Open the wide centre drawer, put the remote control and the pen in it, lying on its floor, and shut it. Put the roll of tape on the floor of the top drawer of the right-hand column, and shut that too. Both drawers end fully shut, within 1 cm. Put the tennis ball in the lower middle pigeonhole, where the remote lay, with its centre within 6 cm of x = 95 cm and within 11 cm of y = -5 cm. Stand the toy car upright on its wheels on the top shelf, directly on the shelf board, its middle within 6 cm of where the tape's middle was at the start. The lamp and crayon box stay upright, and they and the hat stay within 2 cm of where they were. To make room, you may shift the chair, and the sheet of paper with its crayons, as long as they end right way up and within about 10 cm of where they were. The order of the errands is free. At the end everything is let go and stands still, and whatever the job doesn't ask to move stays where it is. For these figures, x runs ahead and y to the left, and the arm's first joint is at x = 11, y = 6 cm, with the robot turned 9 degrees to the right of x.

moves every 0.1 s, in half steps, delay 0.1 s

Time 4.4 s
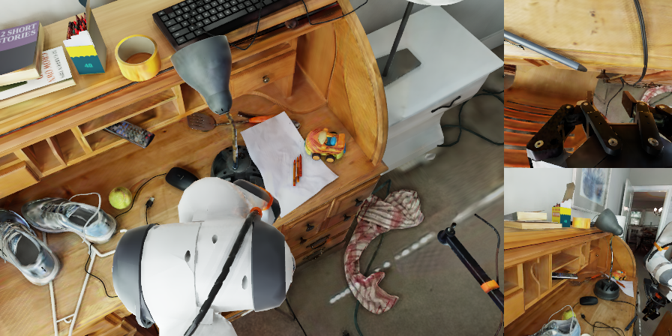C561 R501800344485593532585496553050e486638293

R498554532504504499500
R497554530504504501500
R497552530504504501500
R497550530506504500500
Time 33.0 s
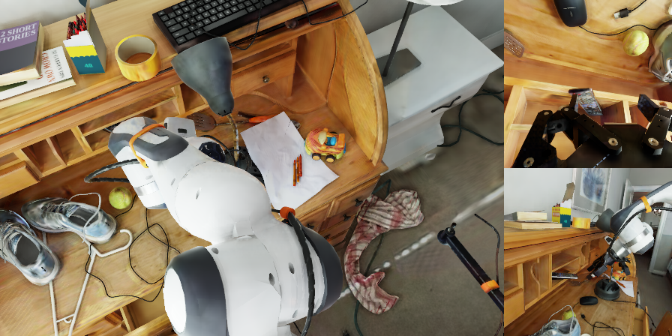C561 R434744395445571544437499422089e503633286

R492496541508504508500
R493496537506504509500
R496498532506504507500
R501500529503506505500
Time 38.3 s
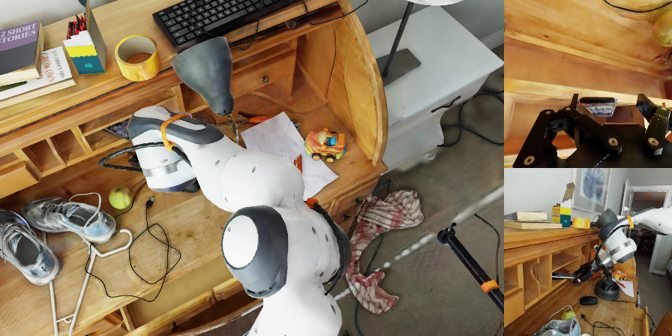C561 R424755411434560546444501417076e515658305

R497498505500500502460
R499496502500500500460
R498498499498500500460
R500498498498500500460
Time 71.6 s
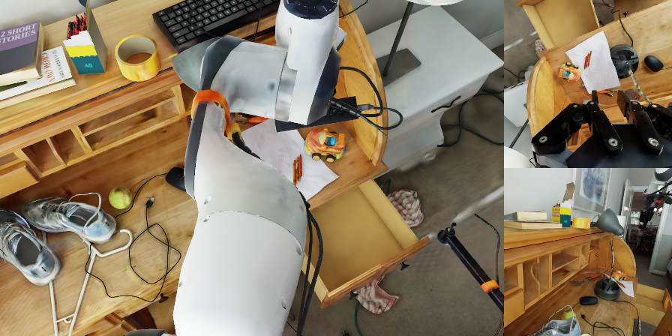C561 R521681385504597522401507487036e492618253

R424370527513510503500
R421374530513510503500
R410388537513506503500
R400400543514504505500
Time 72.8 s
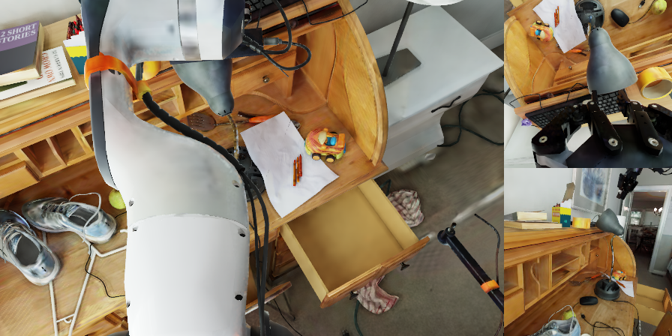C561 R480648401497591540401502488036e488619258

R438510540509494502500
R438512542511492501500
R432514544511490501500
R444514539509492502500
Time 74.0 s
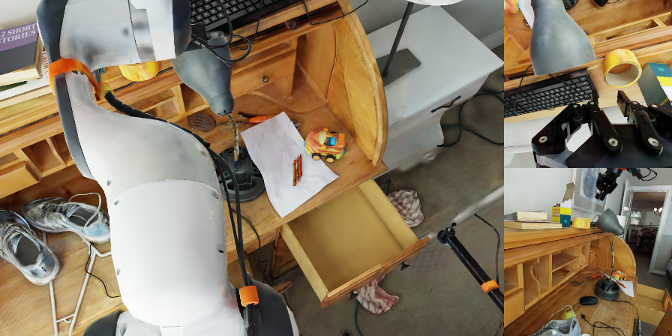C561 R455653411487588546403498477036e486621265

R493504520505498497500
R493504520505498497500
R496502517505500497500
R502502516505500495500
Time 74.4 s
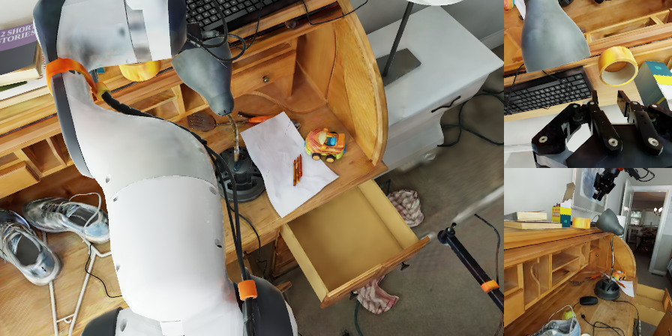C561 R452653412486587547403497476036e486622266

R505500513505500495500
R509500512505502495500
R509500512505502495500
R511502512503502495500
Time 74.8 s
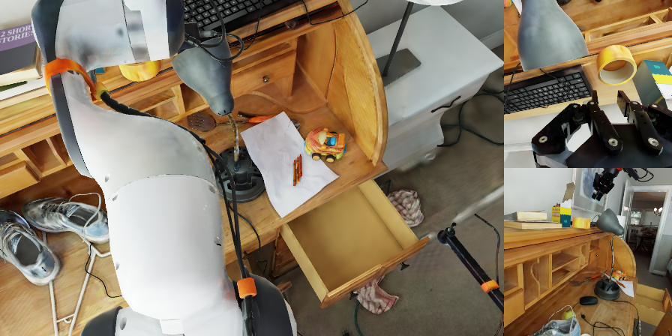C561 R452653412486587548403498476036e486622266

R509502510
R506502507
R503500505
hold
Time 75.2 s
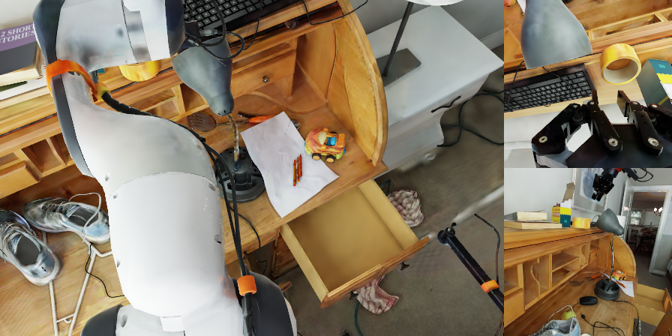C561 R453653414488587548403500476036e486622267

hold
hold
hold
hold
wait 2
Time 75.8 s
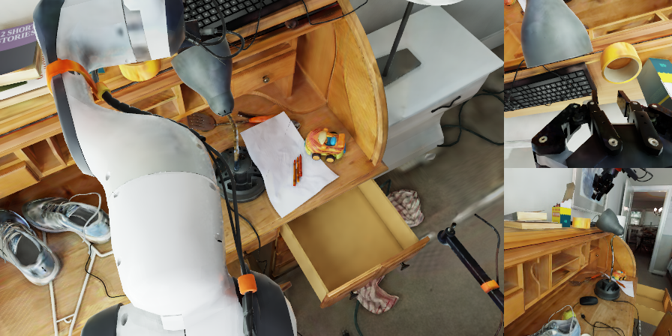C561 R453653414488587549403500476036e486622267

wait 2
R494528510502500501500
R487554524504500501500
R482578535506500500500
R486568528
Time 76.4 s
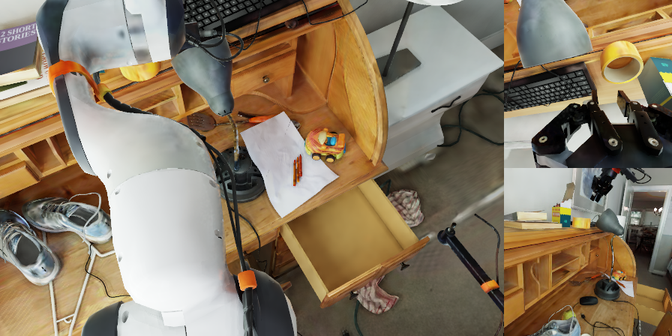C561 R452656416488586549403500476036e486623268

R486572526504500501500
R487568522506500500500
R488566519506500500500
R491556513
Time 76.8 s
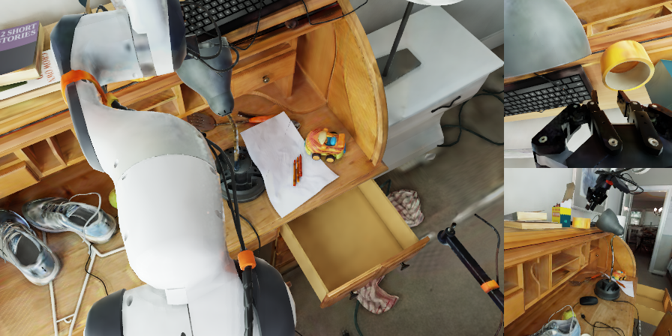C561 R449668422487585552403499476036e486624272

R494550508
R497540503
R498536499
R499532496
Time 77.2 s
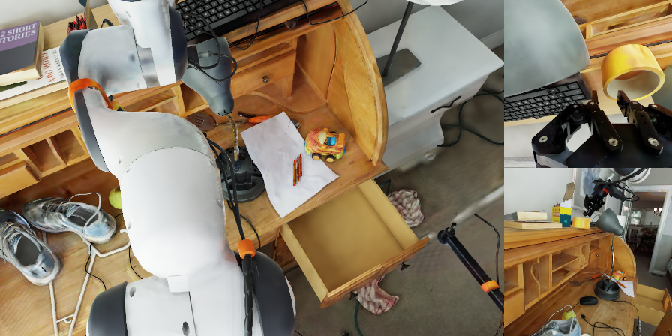C561 R448674424486584552403499476036e486625274

R499528496
R499524496
R499522496
R499524496
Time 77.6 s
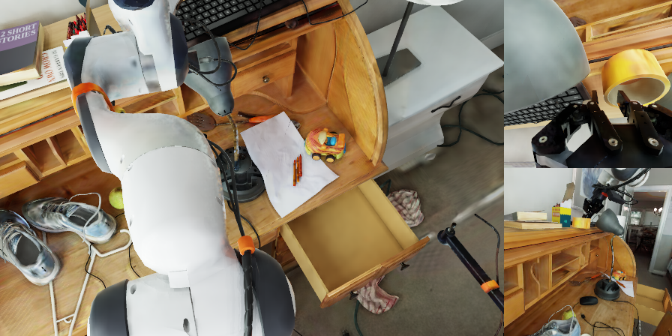C561 R448678424486584552403499476036e486625274

R499524494
R499520494
R500514494
R500508494
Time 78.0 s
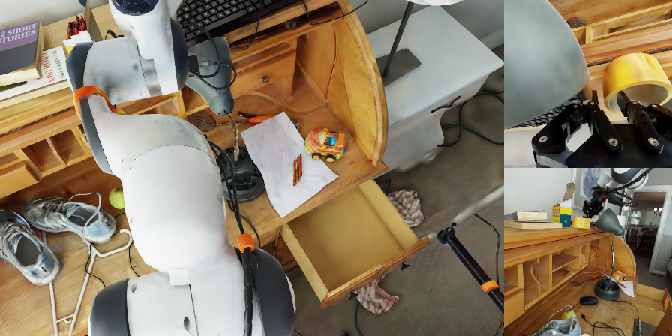C561 R448680424486584552403499476036e486625275

R500506494
R500504494
R500506494
R500504494502502500464
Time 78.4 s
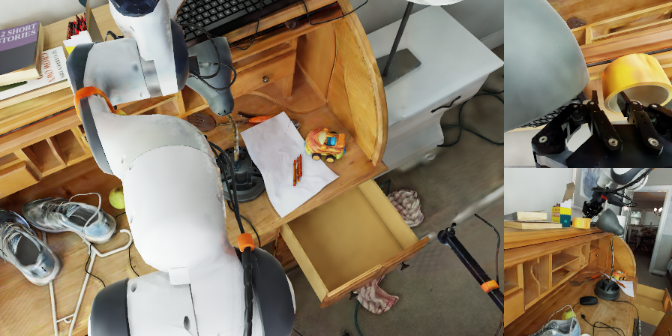C561 R448680424486584552403499476036e486625275

R500502494502502500464
R502500491502500500468
R502496491500500498478
R504496493500500498487
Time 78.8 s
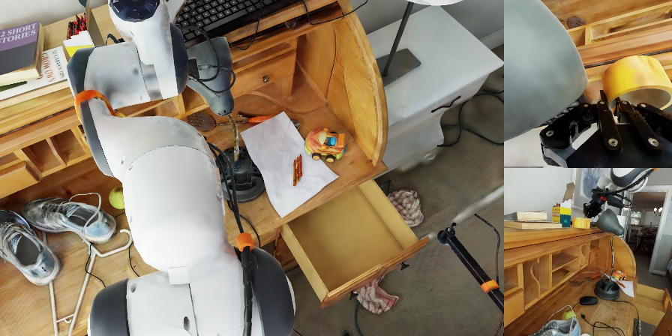C561 R447681424486584553403499476012e486625274

R505496495500500498489
R503496497500500500489
R504496499500500500489
hold
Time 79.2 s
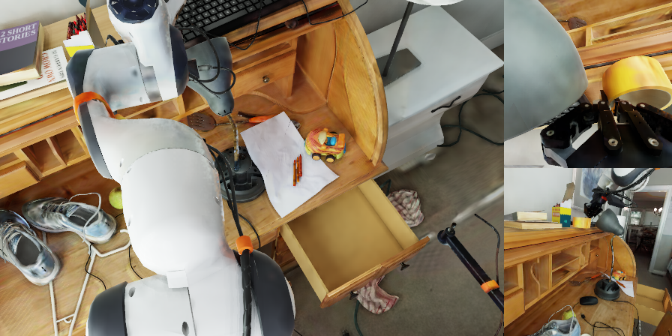C561 R448681423487584553403500476011e486625273

hold
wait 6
R500454500
R500404498
R519366485496500501490
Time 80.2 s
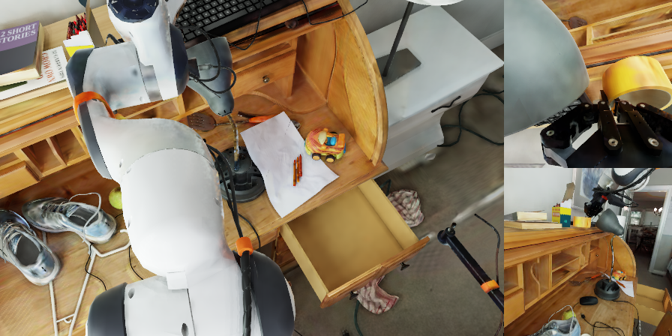C561 R448677423487583554403500477011e486624272

R534348473
R558352459493498504490
R576364450493498504490
R598388447490502502490
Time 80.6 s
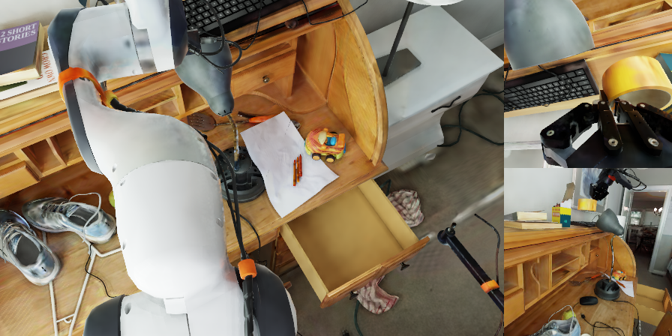C561 R455655418487584552402498478011e487622268

R612406443490506502490
R609440448490510502490
R600468457492512502490
R593488460492514500490
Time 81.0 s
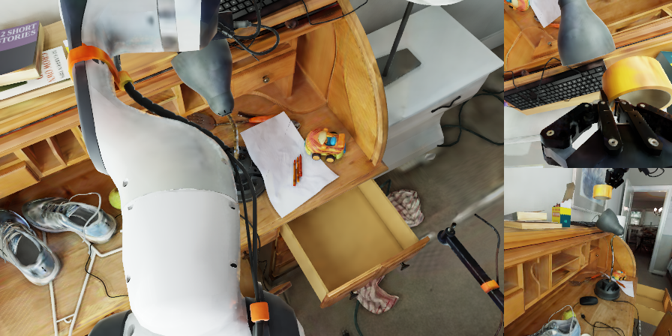C561 R471642410489586550401497484011e488620262

R567500471494510500490
R567510469494512500490
R572514466494514500490
R585516460494518500490
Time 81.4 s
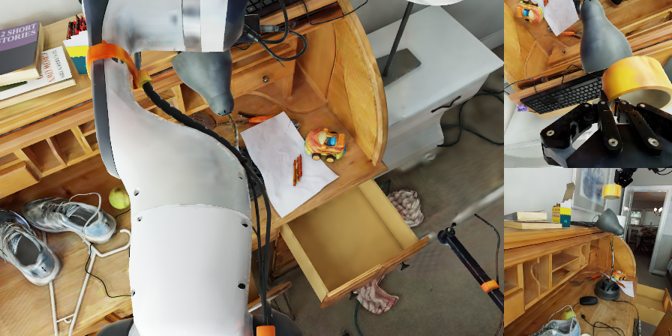C561 R482642407493587548400497491011e489619259

R571514464494516501490
R571516464494518501490
R573520461494520501490
R581524459494522501490
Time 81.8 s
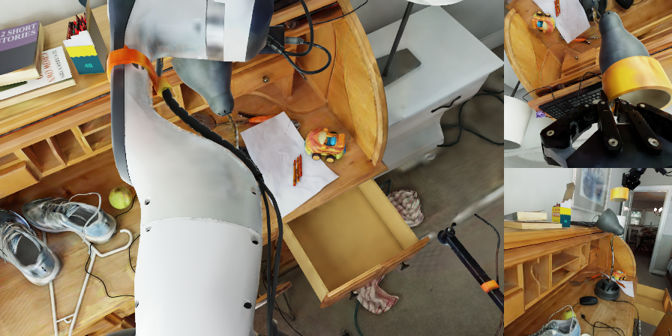C561 R494643402498588547400498499011e489619255

R568520467496518501490
R570526466496520501490
R570532468497522503490
R579538468497524503490
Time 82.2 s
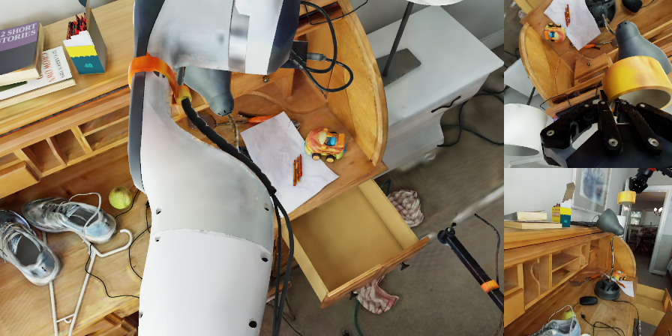C561 R504646398501589545400497507011e490618253

R564532476498520500490
R565536480500520500490
R566542484500520502490
R574550484502522501490
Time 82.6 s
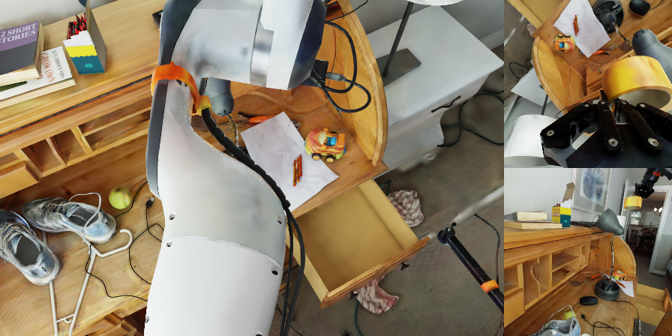C561 R514651394504591542401497516011e490618250

R563542488502518500490
R559550489502518501490
R557556490502520501490
R561564489502522501490
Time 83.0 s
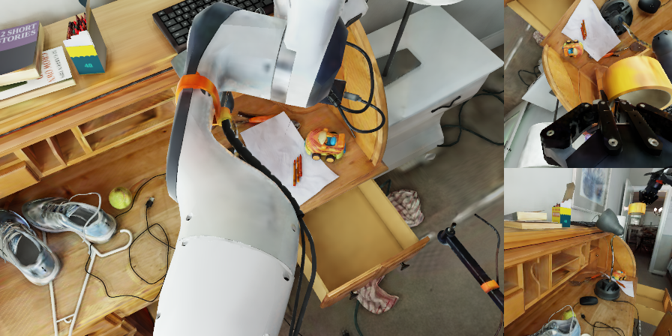C561 R524659391506591541403495526011e490618249

R551552491502518501490
R549556492504516501490e508500492
R550562494504516501490e511500493
R552572493505518503490
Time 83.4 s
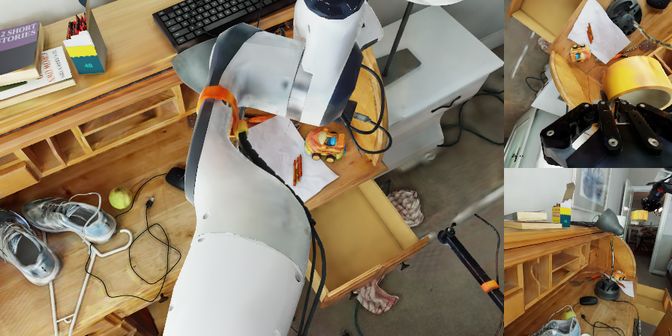C561 R531667389508591540406494532011e491617249

R540560496502516501490
R539562499502516500490
R540564503504516501490
R547574505504516501490
